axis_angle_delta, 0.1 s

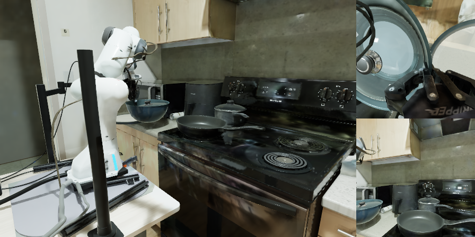R 443 480 94, 3 -27 -96, -14 95 -27, 7. Camera -333 -839 355, 65 72 -24, 74 -67 0

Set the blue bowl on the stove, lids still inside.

position: -0.4 -2.2 9.1; rotation: 0.53 -0.31 0.78 1.8; gripper: 0.0
